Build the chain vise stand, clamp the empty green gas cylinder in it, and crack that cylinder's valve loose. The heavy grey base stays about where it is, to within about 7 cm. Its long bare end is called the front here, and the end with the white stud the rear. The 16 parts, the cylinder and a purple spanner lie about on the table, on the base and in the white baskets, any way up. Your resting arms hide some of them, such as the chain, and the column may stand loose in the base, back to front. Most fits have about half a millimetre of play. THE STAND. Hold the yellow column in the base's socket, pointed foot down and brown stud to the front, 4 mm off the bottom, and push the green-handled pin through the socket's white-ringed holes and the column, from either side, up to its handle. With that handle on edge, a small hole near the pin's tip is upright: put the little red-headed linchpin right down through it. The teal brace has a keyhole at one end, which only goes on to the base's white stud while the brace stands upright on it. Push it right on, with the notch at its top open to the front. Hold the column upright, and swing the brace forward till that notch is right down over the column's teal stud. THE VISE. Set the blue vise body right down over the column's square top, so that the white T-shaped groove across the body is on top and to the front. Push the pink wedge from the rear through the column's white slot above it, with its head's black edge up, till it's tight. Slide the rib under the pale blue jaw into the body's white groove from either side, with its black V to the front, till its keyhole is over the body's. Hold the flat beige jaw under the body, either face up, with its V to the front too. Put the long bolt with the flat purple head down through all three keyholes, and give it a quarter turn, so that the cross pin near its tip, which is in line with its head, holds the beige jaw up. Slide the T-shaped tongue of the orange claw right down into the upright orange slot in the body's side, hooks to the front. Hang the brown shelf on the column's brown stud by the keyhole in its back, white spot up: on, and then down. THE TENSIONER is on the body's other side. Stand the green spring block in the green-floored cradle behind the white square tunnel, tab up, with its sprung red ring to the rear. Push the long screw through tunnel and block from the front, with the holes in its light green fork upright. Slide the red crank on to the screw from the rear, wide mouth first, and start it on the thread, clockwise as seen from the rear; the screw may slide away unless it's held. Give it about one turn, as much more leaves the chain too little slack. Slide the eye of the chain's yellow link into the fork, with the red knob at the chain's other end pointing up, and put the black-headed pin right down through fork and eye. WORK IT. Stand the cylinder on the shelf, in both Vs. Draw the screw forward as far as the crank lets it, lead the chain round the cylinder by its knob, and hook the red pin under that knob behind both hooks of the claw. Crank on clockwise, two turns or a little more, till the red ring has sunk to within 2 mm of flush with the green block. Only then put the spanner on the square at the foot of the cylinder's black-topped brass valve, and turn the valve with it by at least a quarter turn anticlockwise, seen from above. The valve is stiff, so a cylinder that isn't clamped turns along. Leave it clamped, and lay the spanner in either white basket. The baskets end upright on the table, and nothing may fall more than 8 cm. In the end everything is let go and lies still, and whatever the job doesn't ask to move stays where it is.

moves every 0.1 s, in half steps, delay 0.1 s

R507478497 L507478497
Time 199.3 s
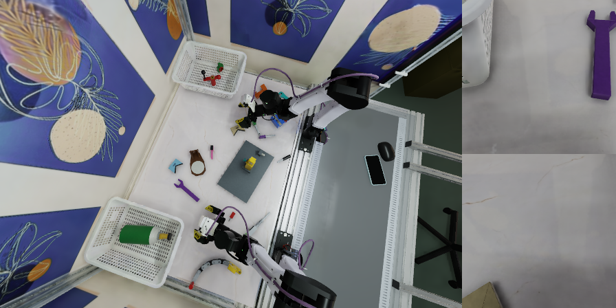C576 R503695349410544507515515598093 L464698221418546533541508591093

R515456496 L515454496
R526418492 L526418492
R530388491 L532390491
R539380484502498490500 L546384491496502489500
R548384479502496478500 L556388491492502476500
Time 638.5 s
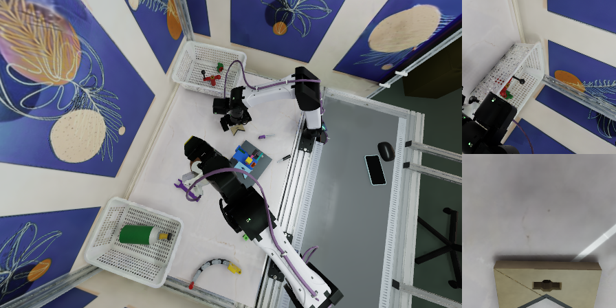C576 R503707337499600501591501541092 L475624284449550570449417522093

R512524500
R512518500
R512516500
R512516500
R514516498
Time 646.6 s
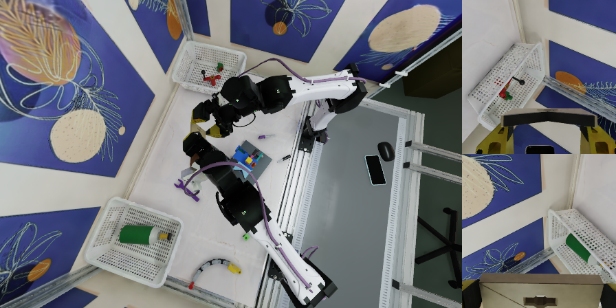C576 R471629302414547479551584480067 L473626287450550570448417522093

R498510502
R498506502
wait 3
L492506509
L485510520500502502500
L485510520
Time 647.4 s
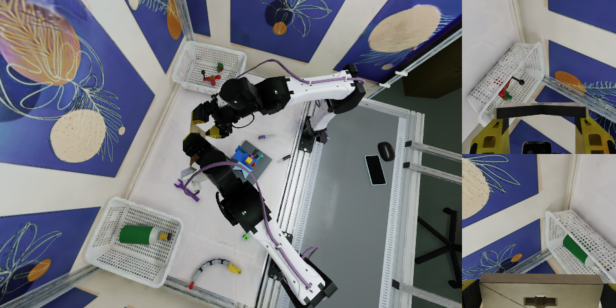C576 R470631302415548479552583480067 L473625288449550570449417522093

L480522525
L477534529
L479534529
L481530527
L483526528
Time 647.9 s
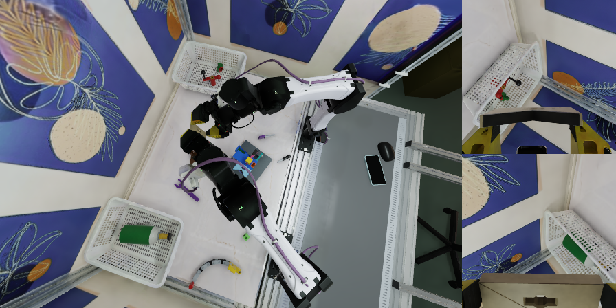C576 R470631302415548479552583481067 L471626290449550570449417522093

L482522525
L482524525
L479526527
L481524527
L484520524
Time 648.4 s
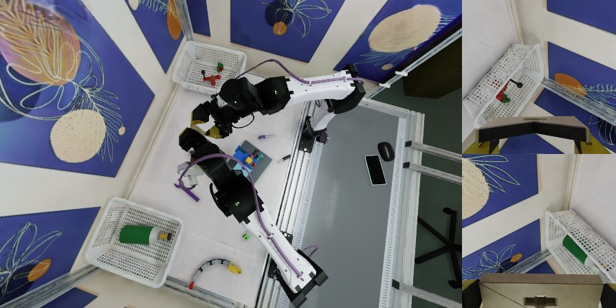C576 R470631302415548479552583481067 L470628292450550570448417522093

L487516520
L487514518
L487514516
L490516515
L494512509
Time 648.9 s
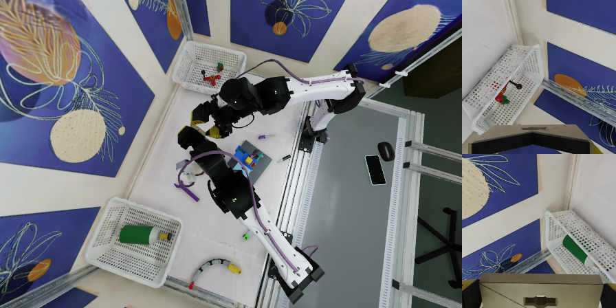C576 R470631302415548479552583481067 L468629294450550570449417522093

L499504506
hold
hold
L502504500
L502506500
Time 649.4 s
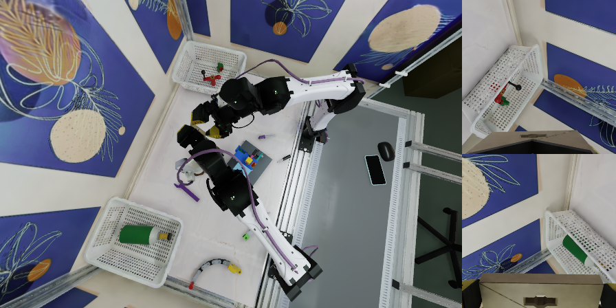C576 R470631302415548479552583481067 L468629295449550570450417522093

L502504500
L500504500
L500504500
L502504500
L502504500
L502504500
L500504500
L500504500
L500504500
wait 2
L502502498500500500460
L502502498500500500460
L502502498500500500460
L500498500500500500460
L500498500502500500460
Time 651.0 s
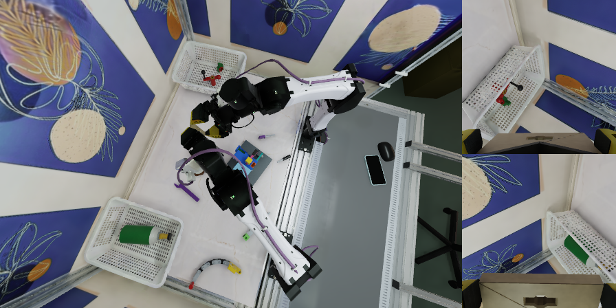C576 R470630302415547479551584480067 L468630295450550570449417523067

L500498500502500500460
hold
hold
L500496498
L500496498
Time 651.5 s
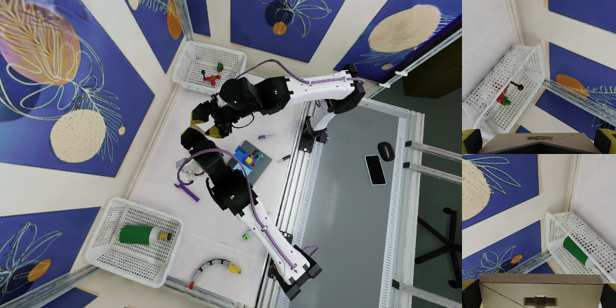C576 R470631302415548479552583481067 L468631295450550571449417523067

L500496498
L500494498
L500494498
R502496498 L500494498
L500494498
L500494498
R502496498 L500494498
L500494498
L500494498
L500494498
L500494498
L500494498
L500494498
L502494498
L502494498
L500494498
L500494498
L500494498
L500494498
L500494498
L500496498
R500498498498498500522 L500496498
R500498498498498500522 L500496498
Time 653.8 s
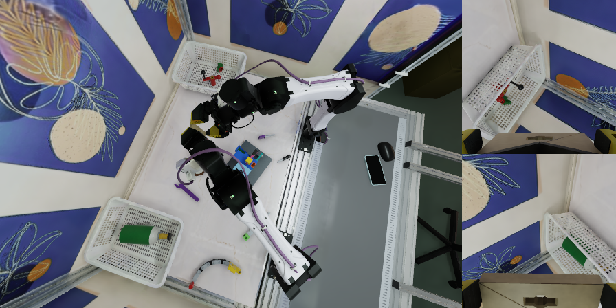C576 R470631302415548480552583481067 L468631295450550571449417523067

R500498500498500500520 L500496498
R497496508
R496496512504506503500
R496494512504506503500 L498504502
R512486514504506503500 L498504502
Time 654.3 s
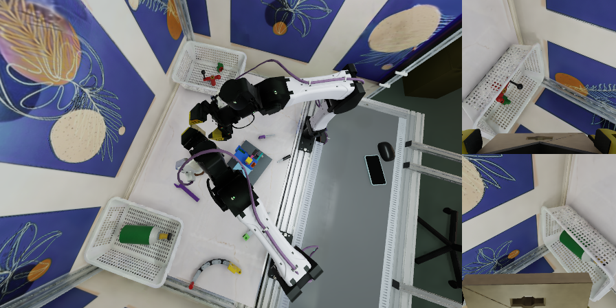C576 R471631301416549476554582480088 L468630295450550571450416523067

R528478517 L500504502
R543474521504502501500 L500504502
R557468523504500501500 L500504502
R561484524509492497500 L498504502
R557508522514482490500 L498504502
R551538523519472483500 L506518489495506495490
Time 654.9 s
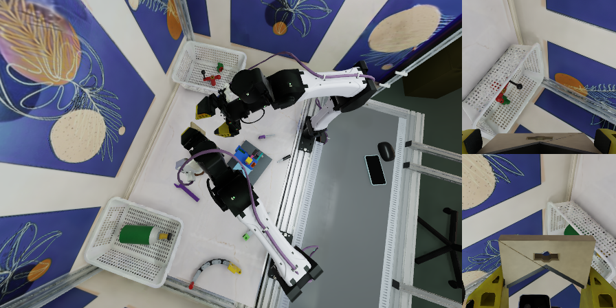C576 R478624302415547476552584481088 L468630295450550571450417523067

R548556518522464477500 L514530474491512492490
R551560510524458478500 L529550456488522486490
R554554505524452480500 L542556440485530481490
R544540501519458485500 L541540448488530484490
R540536501516460486500 L555538450491534482490
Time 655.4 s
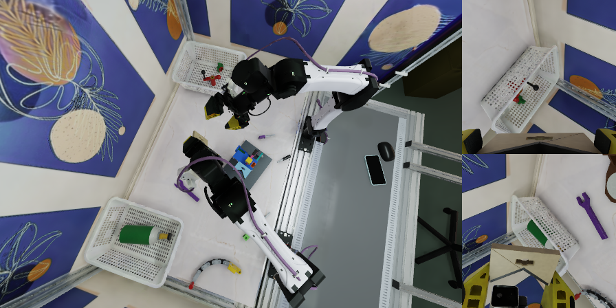C576 R486631307426559467563578501088 L469636288456556570446421528067

R538538500516460486500 L569546450491538478490
R536544502514462486500 L574556445490540476490
R534552504515460482500 L576554442492540474490
R532560505517460481500 L583552441496540473490
R530562505515460480500 L585548441499540471490
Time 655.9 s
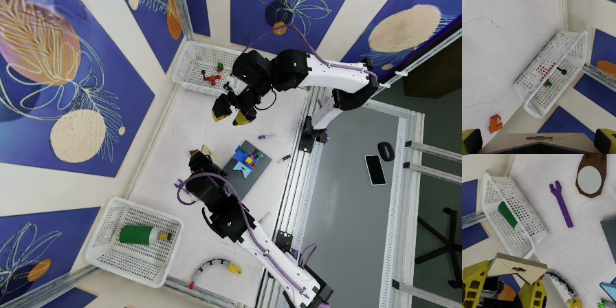C576 R492634309437566460565574520088 L477643278472561574443427539067

R534564505515460480462 L591542440501540470490
R536564506516460478462 L595538441505540470490
R536560506515462480480 L596538443505538468490
R538562506516460478500 L601534441509536467490
R539566506516460478500 L602528444512536465490
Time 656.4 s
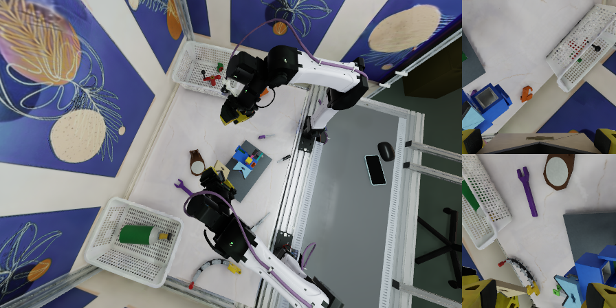C576 R496641311451575456564565540051 L488650266491563577440435547067

R537564508514462478500 L602526446514534466490
R543568509514458476500 L604518446518534464490
R547572512516456474500 L608514445522532463490
R541560509512464478500 L592506458520528467490
R545564511514462476500 L587500466521524469490
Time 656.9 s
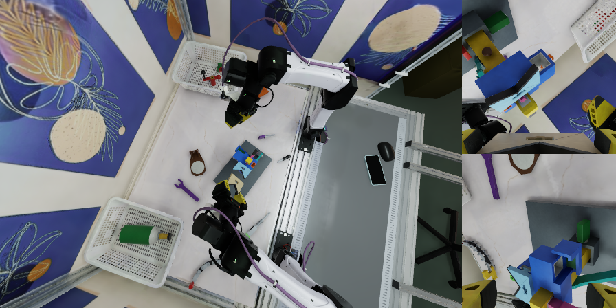C576 R501649313467583456558555560051 L500655255509557581438440550067

R550568516516458474500 L579494472523522471490
R553578521521452471500 L567498476518518475490
R557584525524450467500 L553494484514514478490
R561586526526448468500 L540492492509512481490
R565584527526448468500 L535494494507510481490
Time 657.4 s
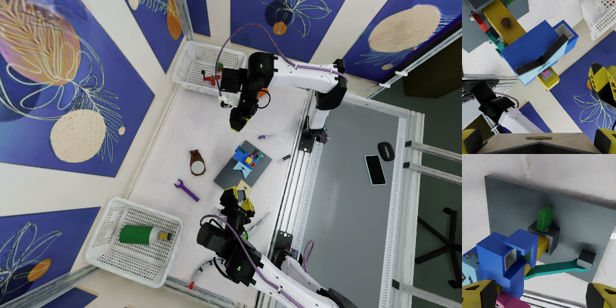C576 R507659315485590459546543578051 L507655251518550585437439549067

R569586525526448468500 L534496493507508481490
R573594526526448464500 L534496493507508481490
R575600524527446460500 L529498495505508483490
R575600522527446458500 L523496496504506487490
R575598522527448460500 L517496497502504490490
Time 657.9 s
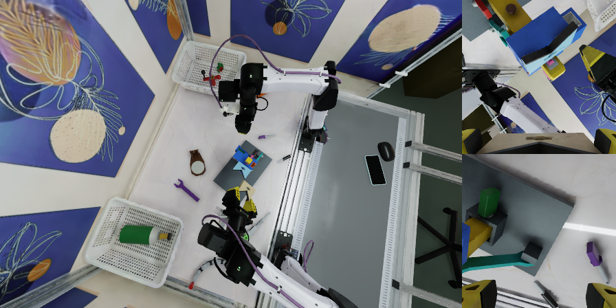C576 R513671319503596472525526593051 L510654251523547585436441550067

R575594524527450460500 L508500499
R571592526525450461500
R561588526524452465500
R551576523519460471500
R545566522519466473500
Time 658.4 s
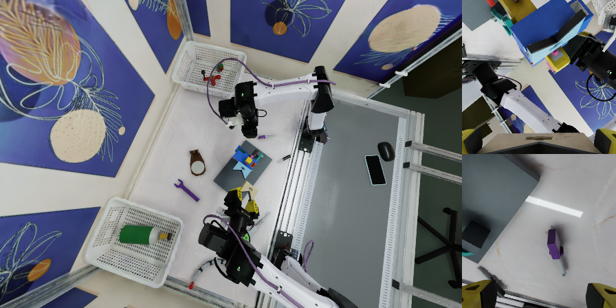C576 R522684322523597490502510599051 L511654251525545585435443550067

R543556519516470474500
R543552519514472474500
R546550518512476474500
R542542515510480475500
R542538515510482475500
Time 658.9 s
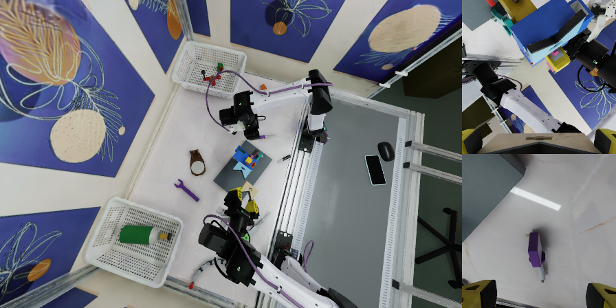C576 R525691323527596499489504599051 L511654251525545585435443550067

R542536513510482475500
R544538513510482473500
R547538512510482473500
R545534511508484475500
R543528511508488475500
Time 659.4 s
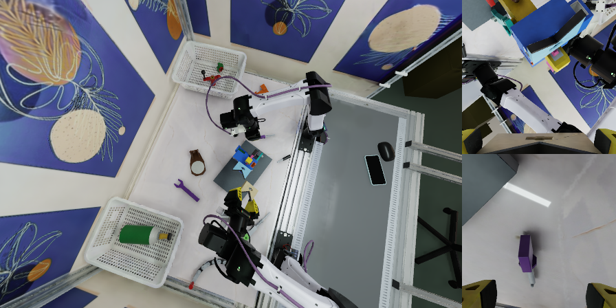C576 R526694324529596505482501598051 L511654251525545585435443550067

R541524511506490477500
R539522510506492477500
R539520508506492477500
R541520509506494477500
R541520509506494477500
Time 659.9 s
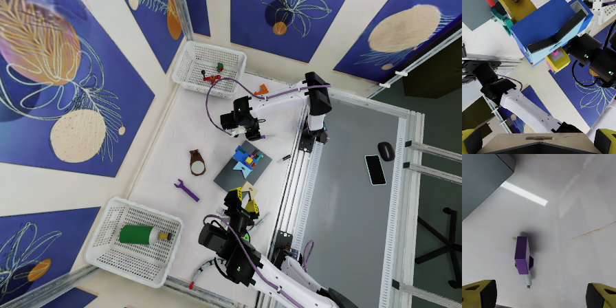C576 R526695325530595506480500598051 L511654251525545585435443550067

R538516506504494478500
R528506505503496484500
R520496503502498490500
R516494503501500492500
R514494502
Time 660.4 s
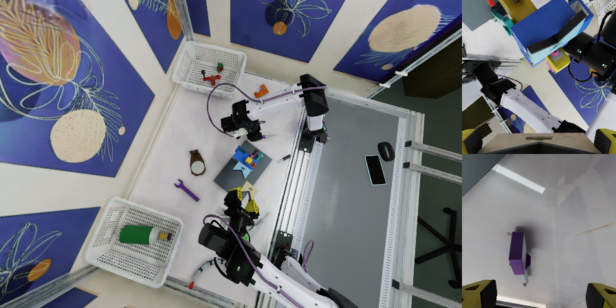C576 R530698325537593509477500597051 L511654251526545585435443550067

R508496499
R504498499
hold
hold
hold
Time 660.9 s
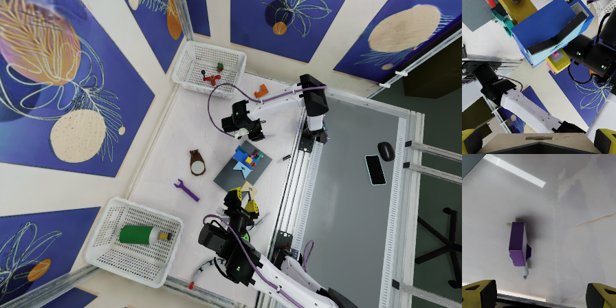C576 R531698326539592509477500597051 L511654251525546585435443550067

hold
R504522499
R510546500
R504544501
R488542502498500510500
R475540506497500516500
R475536514498500514500
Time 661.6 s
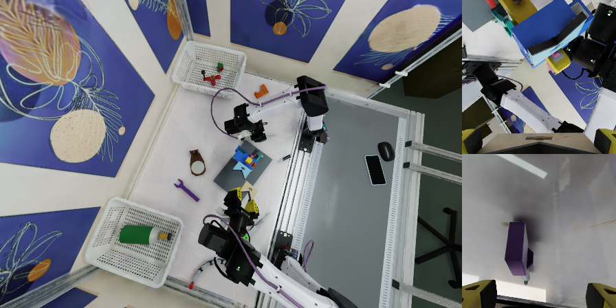C576 R536703326543590510477500597051 L511654251525546585435443550067

R472526522498500512500
R468512521498500514500
R468504523500500512500
R469490505500500512500
R468476487500498512500
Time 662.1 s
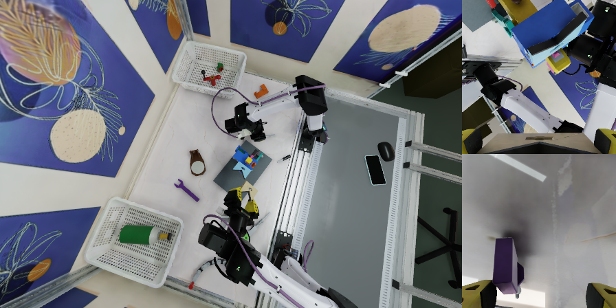C576 R536705328542590509477501597051 L511654251525546585435443550067

R470476485500500510500
R477480490499500508500
R487488496
R490490498
R488492498499504504500
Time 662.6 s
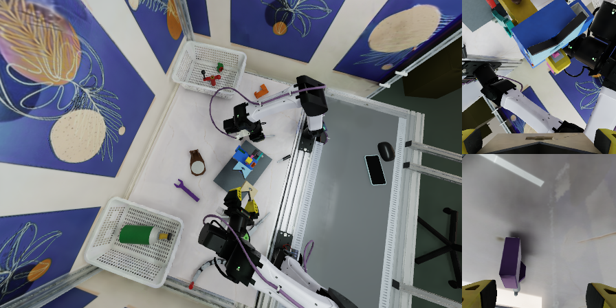C576 R533703327540591510475500597051 L511654251525546585435443550067

R488492498499504506500
R488494498499504506500
R492496499
R494496501
R494496501
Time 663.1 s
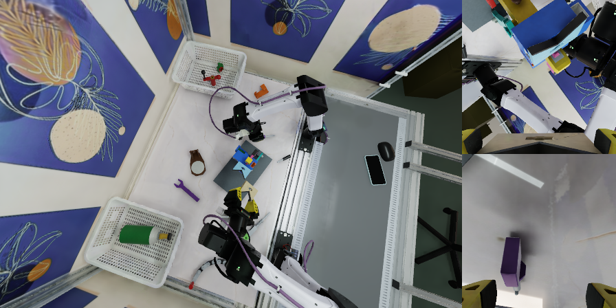C576 R532703327539592510476500597050 L511654251525546585435443550067

R496498501
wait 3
R502506498500504502500
R505516497500508502500
R507522497500510502500
R511528498500512502500
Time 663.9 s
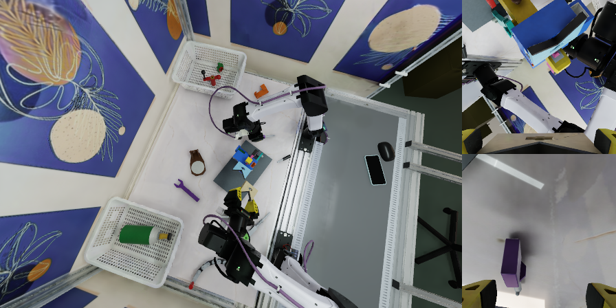C576 R532703326539592510477499597050 L511654251525546585435443550067

R506524503498508502500
R498520510497506504500
R493514517497504504500
R493514521
R495514515
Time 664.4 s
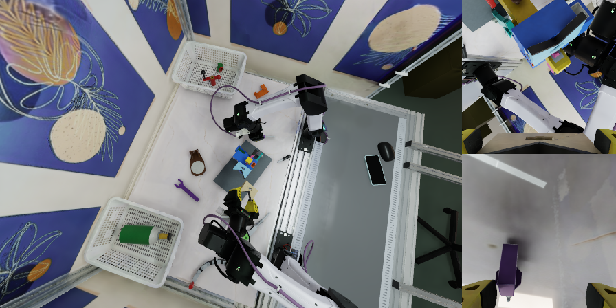C576 R533704328540591509482499598050 L511654251525546585435443550067

R494514513
R493514515
R493514515
R493514519
R491514521
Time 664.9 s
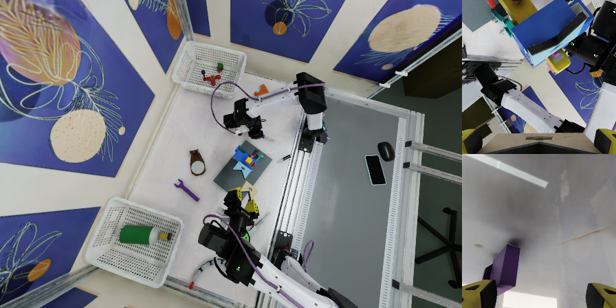C576 R533705330540591507484499599050 L511654251525546585435443550067

R491514519497494504500
R490514515499494504500
R490514511499494504500
R491514507500494502500
R491514507
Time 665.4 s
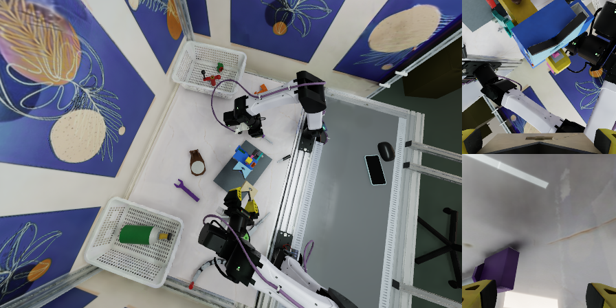C576 R533705332540592506485500599050 L511654251525546585435443550067

R493514507
R491514507
R493512507
R495512505
R499508504
R500506502
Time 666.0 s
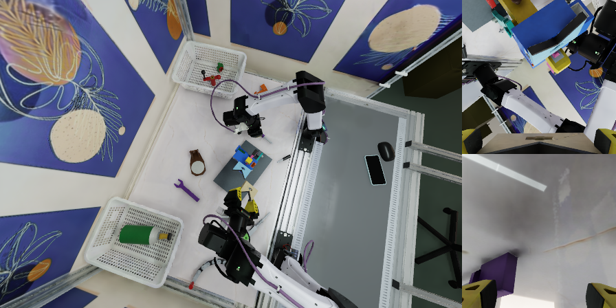C576 R532706333538592506482500598050 L511654251525546585435443550067

R500506502
R500506502
R500506502
R502486498502504502489
R503468494501508504489
R506466491504520511494
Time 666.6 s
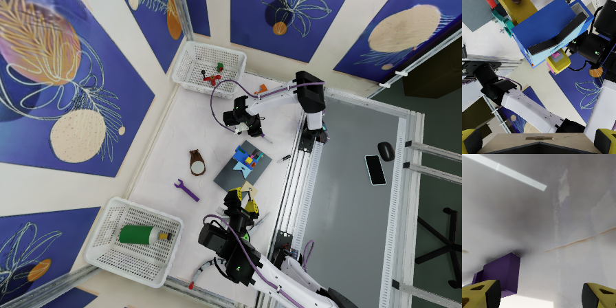C576 R532706333539592506482501598043 L511654251525546585435443550067

R506466487506530515500
R509466485505540521500
R511468482504544525500
R509472479503546529500
R506476477501550531500
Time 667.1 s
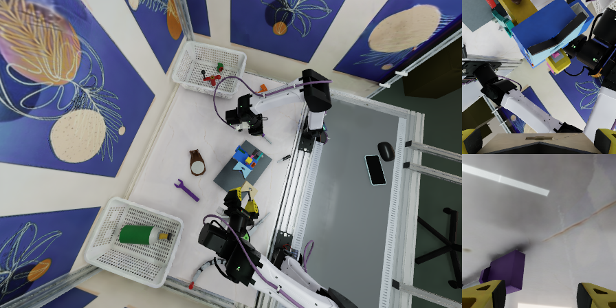C576 R533704333534594506496495600040 L511654251525546585435443550067

R502480476501550531500
R500480474499550530500
R498480473499550532500
R498480473499550532500
R496480473499550532500
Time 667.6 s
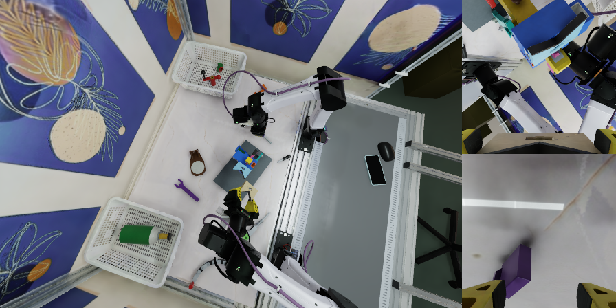C576 R536703331522598504523491597040 L511654251525546585435443550067

R494480475498550534500
R494482473499548532500
R495480471499544532500
R490480472497538530500
R490482476495534528500
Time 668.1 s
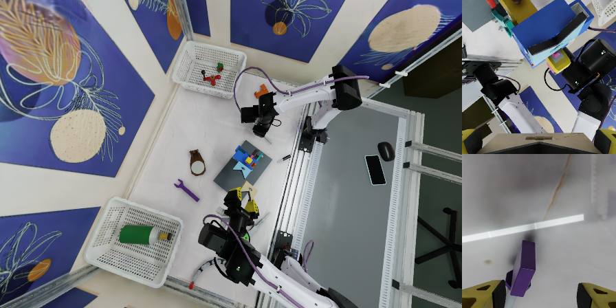C576 R537702330509600504547493588040 L511654251525546585435443550067

R489482482496526522500
R491484482495516517500
R491484482494510513500
R495484483494506513500
R494482485494506511500
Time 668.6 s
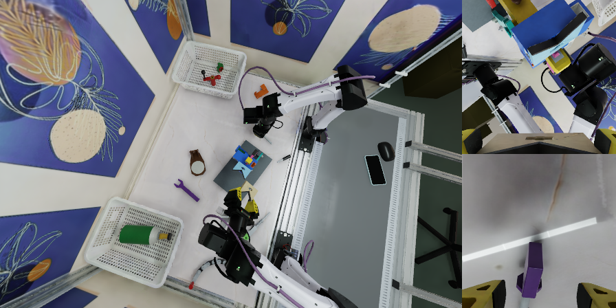C576 R536702329504600504557495582040 L511654251525546585435443550067

R496484485494504511500
R496484487494504509500
R498490489495502505500
R499498494
R501502496
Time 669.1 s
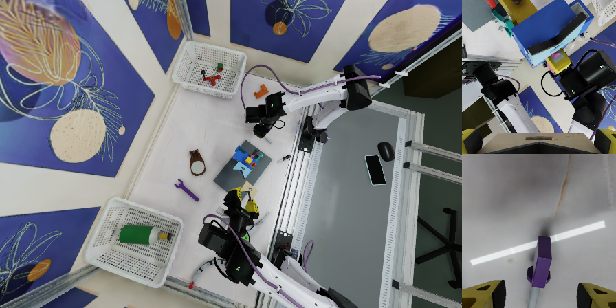C576 R536700327499600502559499581040 L511654251525546585435443550067

hold
hold
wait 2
R502506500500504500490
R504510501500510500490
R506518499500518500494
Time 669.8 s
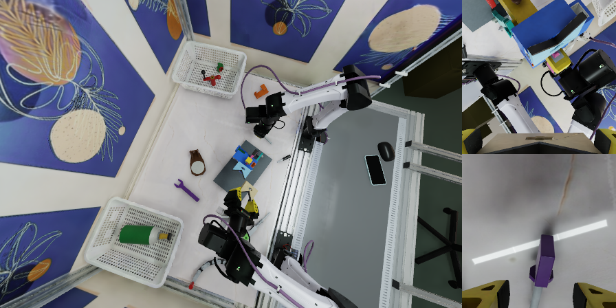C576 R536700327499600501560500580033 L511654251525546585435443550067

R506520499500524500500
R502514500500520500500
R498514500500514502500
R496514499502510502500
R500520500500508500500
